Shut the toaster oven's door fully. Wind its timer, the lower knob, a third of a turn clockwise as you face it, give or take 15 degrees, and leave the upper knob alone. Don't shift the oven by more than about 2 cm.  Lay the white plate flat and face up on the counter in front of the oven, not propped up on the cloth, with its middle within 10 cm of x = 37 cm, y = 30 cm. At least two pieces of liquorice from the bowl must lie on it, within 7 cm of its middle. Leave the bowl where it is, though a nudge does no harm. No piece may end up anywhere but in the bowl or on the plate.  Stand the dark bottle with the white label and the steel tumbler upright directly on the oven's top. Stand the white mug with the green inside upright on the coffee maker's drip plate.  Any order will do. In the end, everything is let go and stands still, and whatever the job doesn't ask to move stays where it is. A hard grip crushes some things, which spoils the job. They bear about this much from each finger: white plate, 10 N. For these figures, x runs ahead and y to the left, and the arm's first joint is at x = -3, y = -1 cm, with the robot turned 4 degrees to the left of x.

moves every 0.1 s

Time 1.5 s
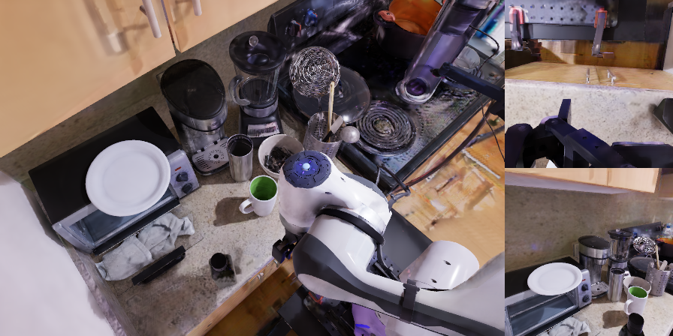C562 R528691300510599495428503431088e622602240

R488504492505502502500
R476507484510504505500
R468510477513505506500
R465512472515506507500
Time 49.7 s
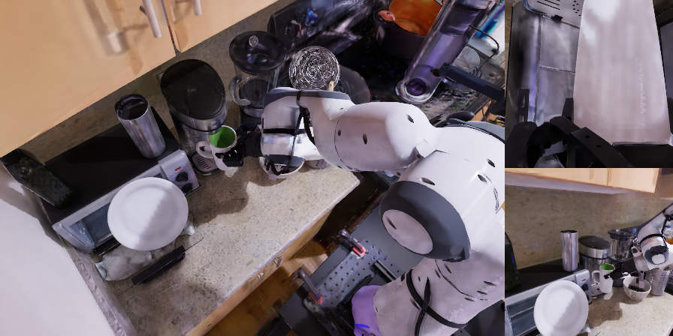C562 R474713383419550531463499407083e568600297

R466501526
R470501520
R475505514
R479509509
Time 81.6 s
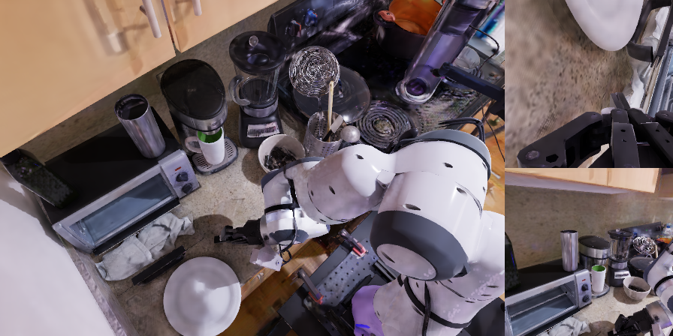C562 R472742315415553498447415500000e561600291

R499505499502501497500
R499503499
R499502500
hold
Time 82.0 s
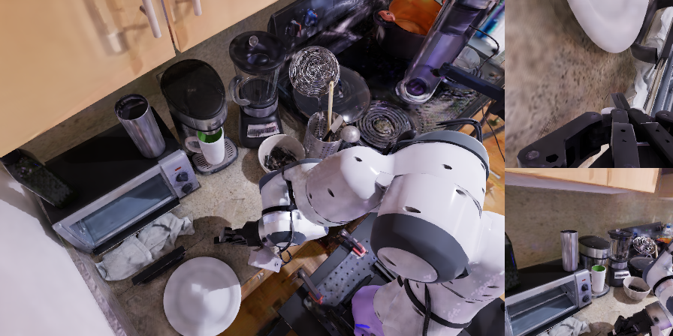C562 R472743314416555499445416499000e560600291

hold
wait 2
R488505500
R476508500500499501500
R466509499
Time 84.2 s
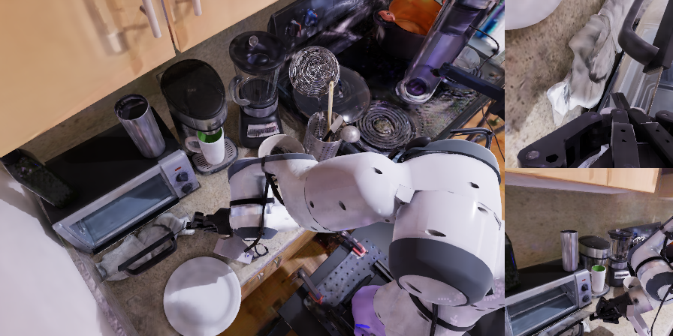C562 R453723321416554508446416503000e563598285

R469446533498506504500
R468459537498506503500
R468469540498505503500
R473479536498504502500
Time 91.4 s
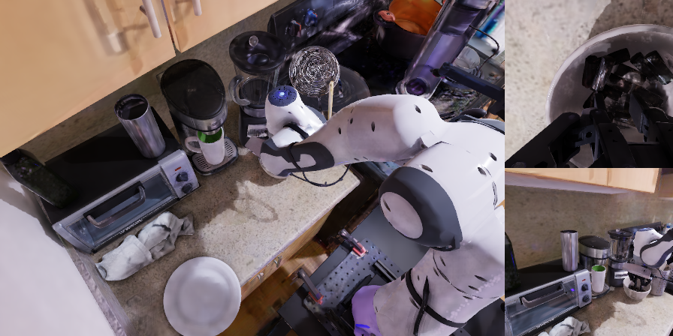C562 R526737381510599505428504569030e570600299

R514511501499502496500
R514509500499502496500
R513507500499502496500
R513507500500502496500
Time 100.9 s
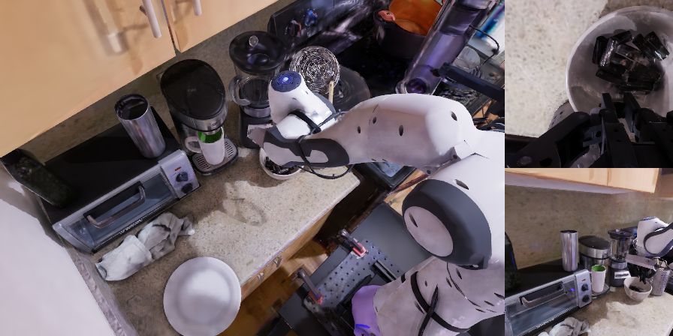C562 R530724380513599504429507570017e576596292

R485492476502499497490
R479487465503499495490
R484486468503500495490
R487485464503501495490
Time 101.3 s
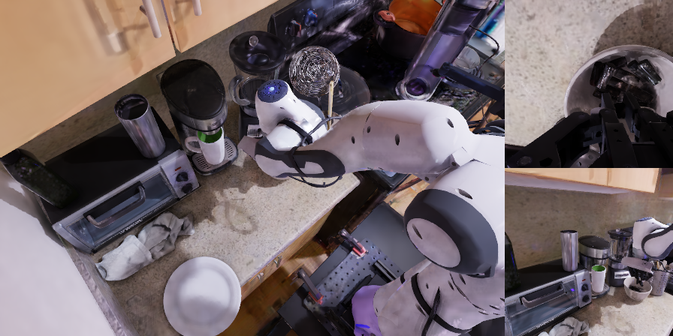C562 R522723373515599505428507569017e575595290

R489486462502501495490
R488487457503501494490
R492488465503501495490
R491491464503502495490
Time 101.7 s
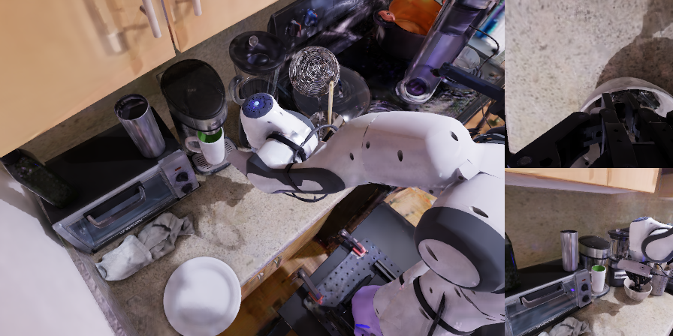C562 R516722363516598506427508568017e576594286

R490493463502502496490
R487494459502502496490
R492494467502502497490
R490495466502502497490
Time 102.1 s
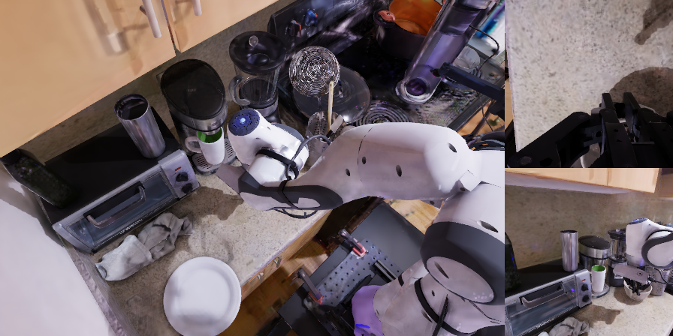C562 R510722353517598506427509568017e575594283

R490496464502502497490
R486497459502502498490
R490496466501502498490
R489497465501503498490
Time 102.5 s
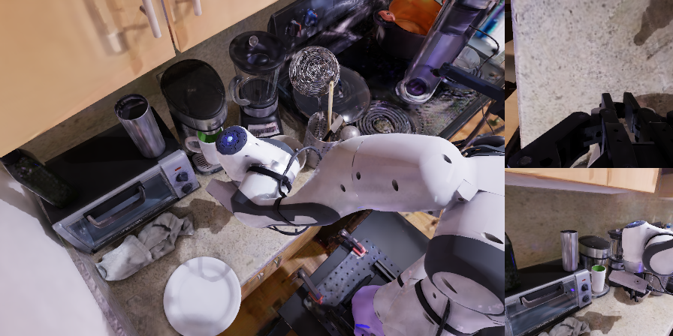C562 R504723343518598507427509568017e574594281

R488497464501503499490
R484499458501503499490
R488498465501503499490
R487499464501503499490
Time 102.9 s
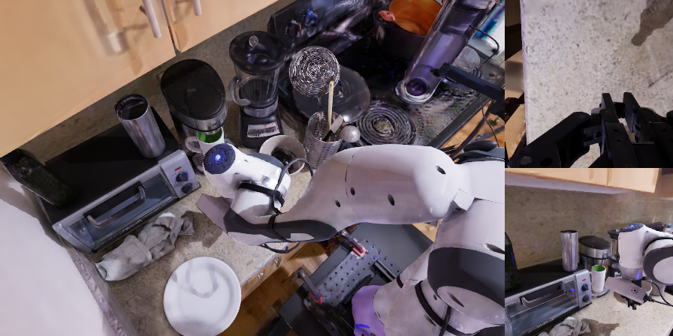C562 R498725333518598507427509568017e573594279

R486500464500503499490
R482502460500503500490
R486501468500503500490
R485503467500503499490
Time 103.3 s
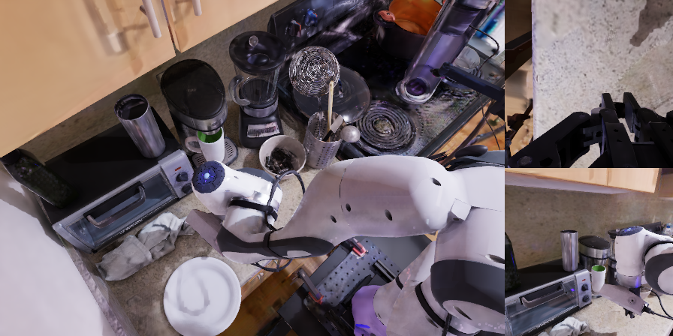C562 R493725323517598506427508568016e572594278

R483505465500503499490
R479507461500503500490
R482505468500503500490
R479505468500503500490
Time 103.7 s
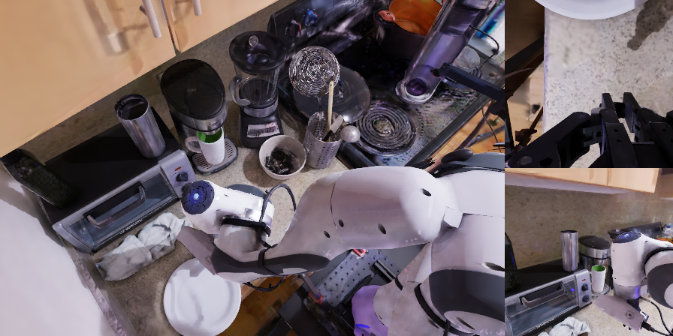C562 R488727313517598505427509568016e570594277

R476505468500503500490
R472506463500503501490
R477505470501503501490
R476506468501503500490
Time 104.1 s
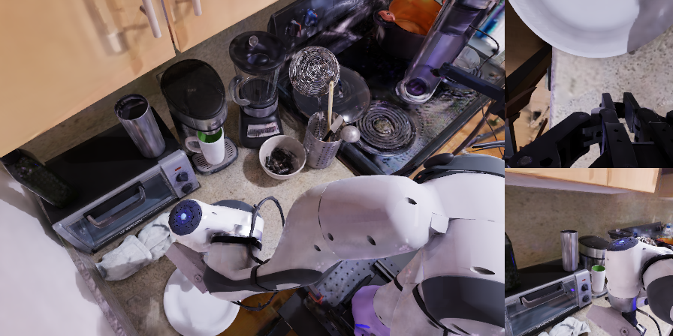C562 R482729303516599505427508568016e567595277

R475506467500503500490
R472506463500503501490
R477505471500503500490
R476506469500503500490
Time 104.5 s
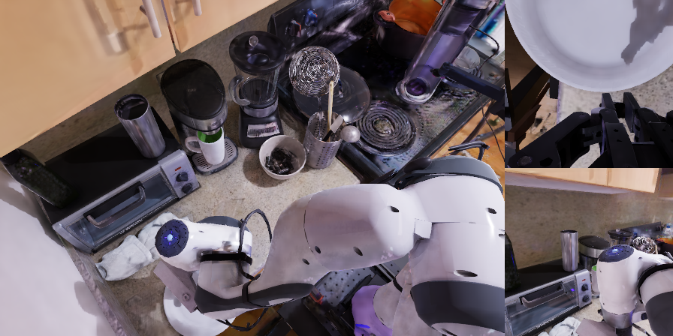C562 R476731293515599504427508568016e562596277

R475506467500503500490
R472507462500503501490
R477505469
R476507468
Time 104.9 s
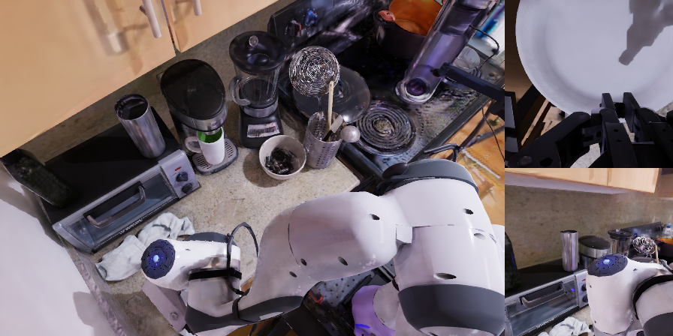C562 R470733283514599503427508568016e558598277

R475508468501503500490
R473509466501503500490
R477508472
R482514481
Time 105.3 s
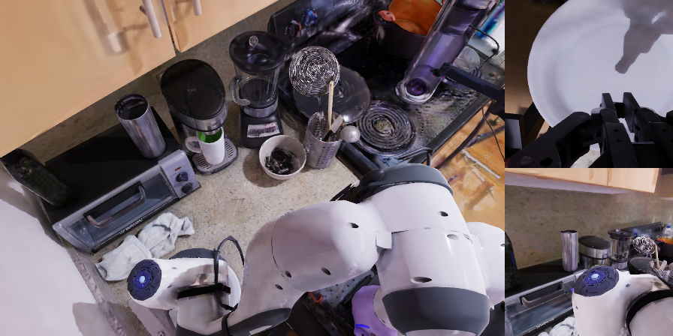C562 R464735273514599502428509569016e553601276

R488519491503502500490
R491521497503502500490
R492520499503502500490
R493517500503501500490
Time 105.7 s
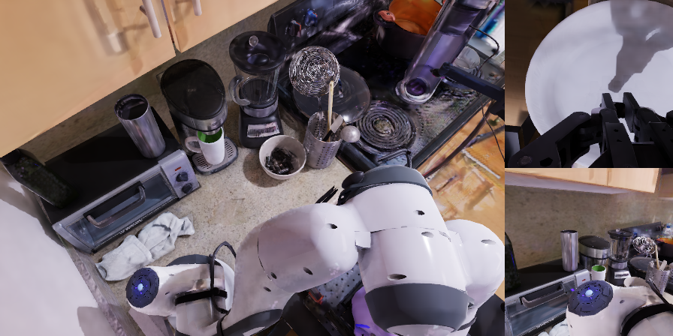C562 R463741271514599501428510569016e548603277

R493513500503501500490
R493511501503501501490
R493510501504501501490
R494509501504501501490
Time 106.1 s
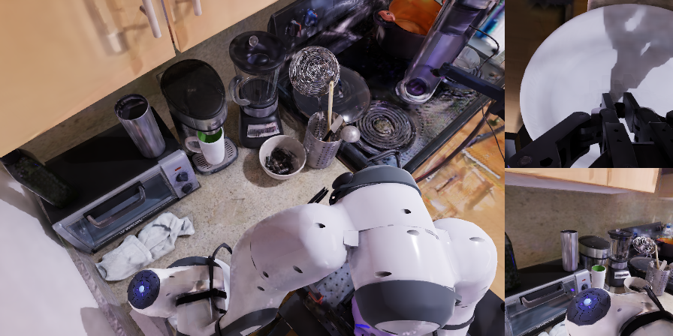C562 R462744270514599501428510569016e546605278

R494509501504502500490
R495506502504502500490
R495505502503501500490
R496505503503501500490
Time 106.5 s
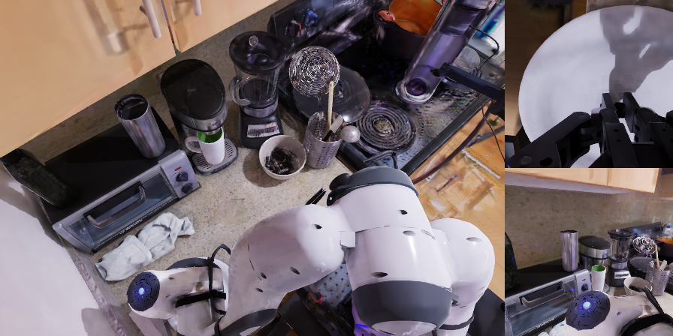C562 R462745270514599501428509569016e545606278

R497505503503501500490
R497505503503501500490
R497505503503501500490
R497505502
R498505502
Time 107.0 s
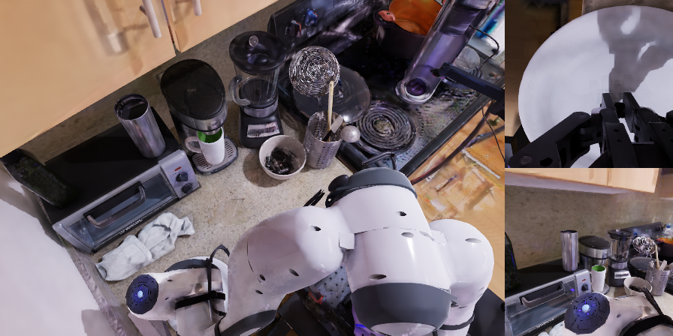C562 R461745270513599503429507570016e545606278

R499505501
R500505501
R501505501
R501505501
R501505501500500499514
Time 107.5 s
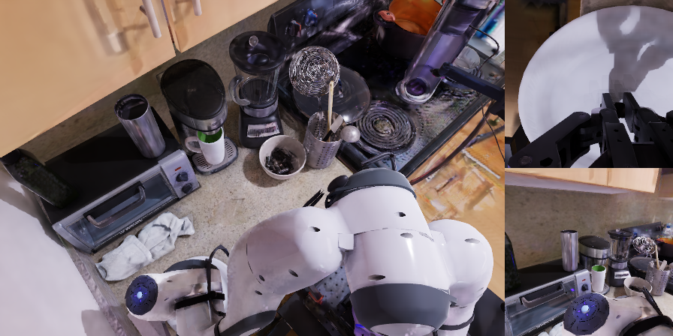C562 R460745270513599503429507570016e544606278

R501504501500500499512
R501504501500500499512
R500502501500500500505
R498498500
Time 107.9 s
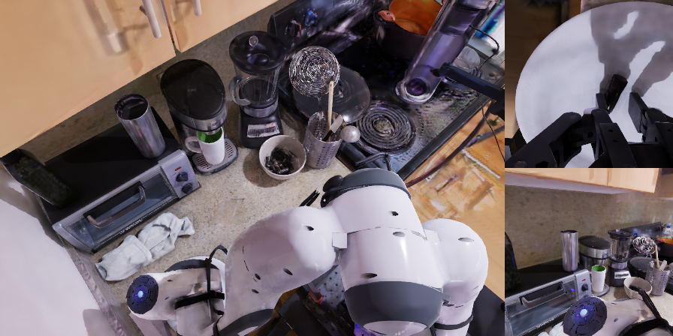C562 R461748271514599503429508570028e543607278

R498495500
R499494500
R501495500
R502496500
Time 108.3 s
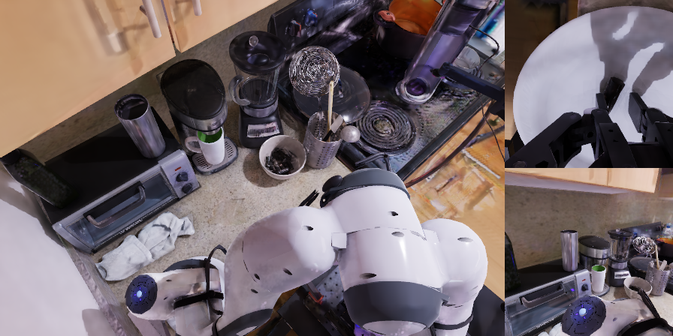C562 R460747271513599503429508570028e543607278

R503496500
R503496500
R503497500
R504498500
R505499500
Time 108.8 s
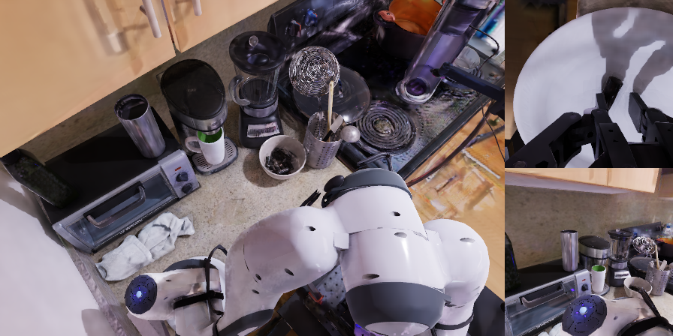C562 R460746271513599503429507570028e544607278

R504500500
R503500500
hold
hold
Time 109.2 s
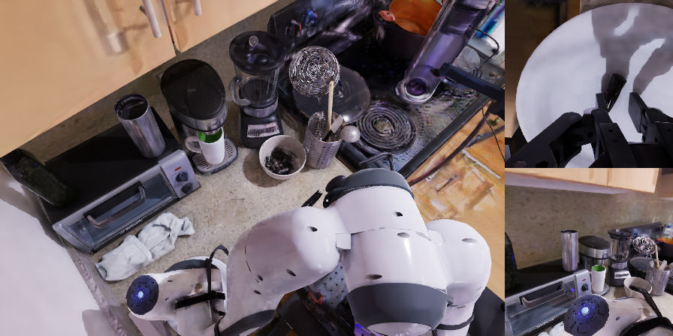C562 R461746271513599503429507570028e544606278

R500485500500501499524
R500470499500501499524
R503456504500499500521
R505448507499498500512
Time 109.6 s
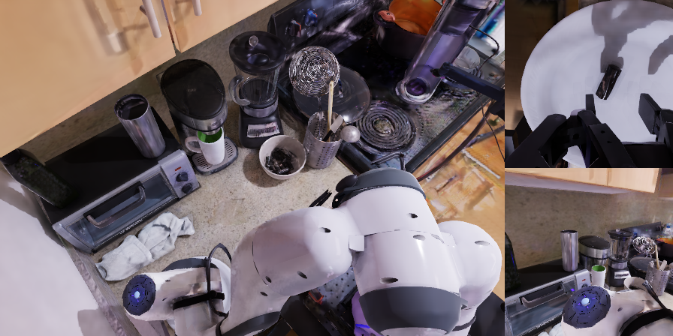C562 R461739272513599505429506570050e548604277

R513459519497494500500
R521474530495490500500
R528488538495488500500
R524497530495490500500
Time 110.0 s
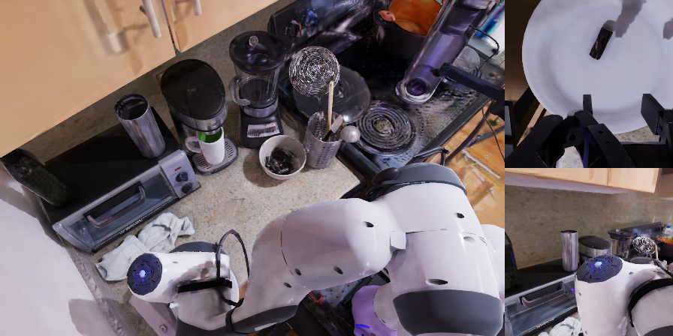C562 R466730281513599505424506565052e557599276

R522499529495490501500
R520499529494489502500
R521498534494487503500
R517498529495489503500
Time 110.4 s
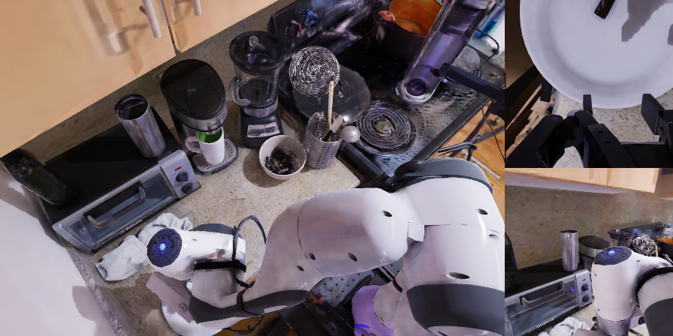C562 R473730291512599503419508558052e562597276

R517497531495489503500
R518497531495488503500
R520497536495487503500
R516497529496490503500
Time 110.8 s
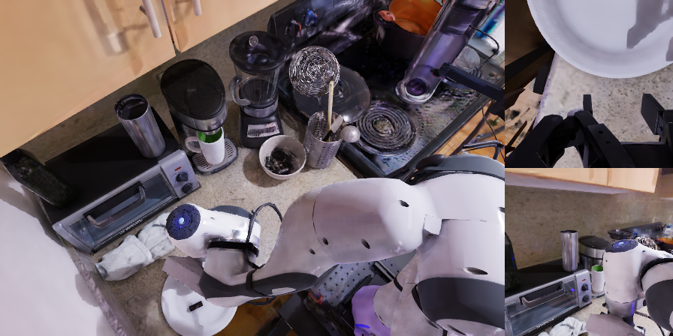C562 R479730301511599502414509549052e566595277

R516497531496489504500
R517497531495488504500
R519497536495487504500
R515497530496490503500
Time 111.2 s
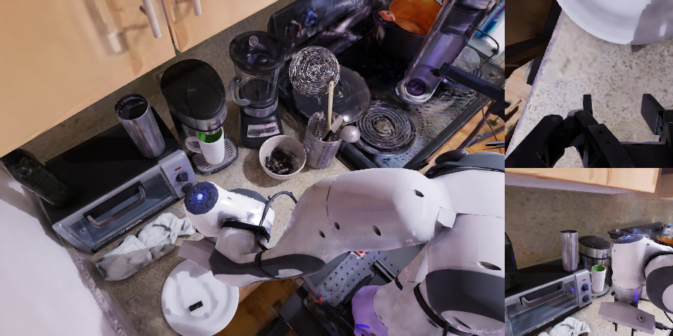C562 R485729311510599500409509541052e570594277

R515497531496489503500
R516497532496488504500
R518497537495487504500
R515498531496490504500
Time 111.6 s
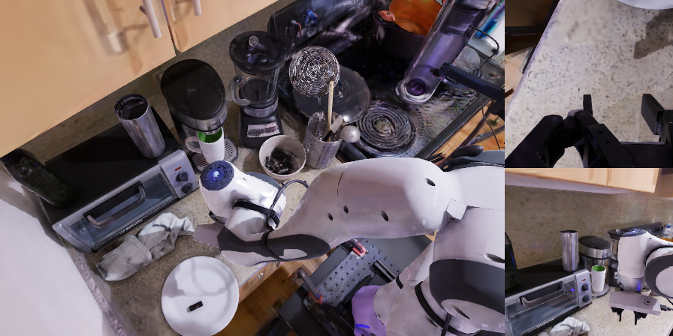C562 R491728321509600499406509532052e572594278

R515498532496489504500
R516498533496488504500
R518498537496487504500
R514498531496489504500
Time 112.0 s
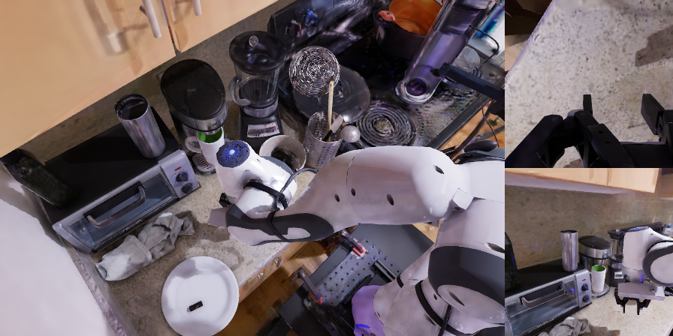C562 R498728331508600497403508522052e574593280

R515498533496489503500
R515497535496488503500
R517497539496487504500
R512497533496490503500
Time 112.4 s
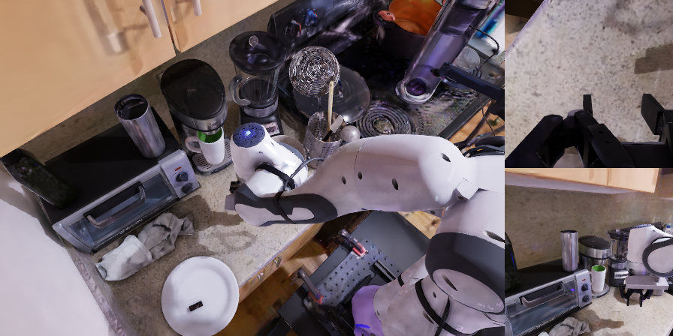C562 R504727341506600496401507512052e575593281

R513497535496489503500
R513497536496488503500
R516497541495487502500
R512499534495490502500
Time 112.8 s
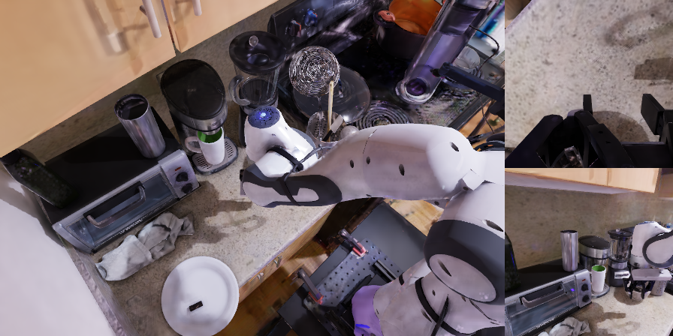C562 R511726350505600495400505503052e577594283

R512501536495489502500
R512502538494488502500
R515502543494487502500
R511503537494489501500
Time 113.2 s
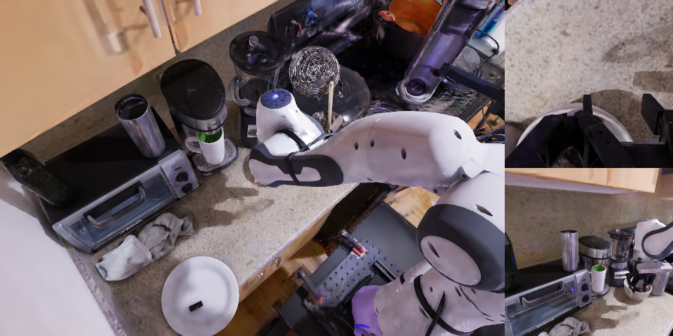C562 R517724360504600493400504493052e577594286

R512504539495489501500
R513504540495488502500
R515504545494487502500
R512504537495490502500
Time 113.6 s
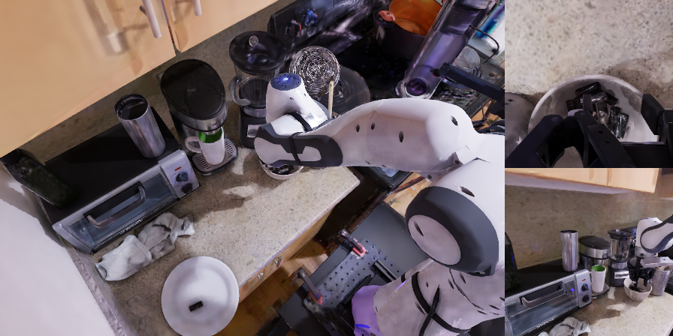C562 R523724370504599491401503484052e576596291

R508516530495491502500
R504525522496492502500
R502531517496493501500
R499526515497495502500
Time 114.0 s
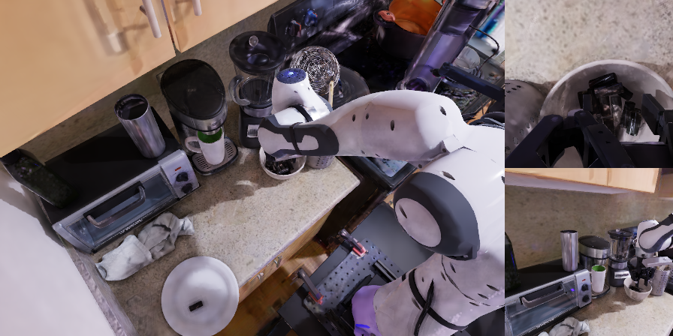C562 R526729374505599488402502478052e574598296

R497525513498496502500
R495522512499497502500
R495521510499498502500
R495519510499498503500
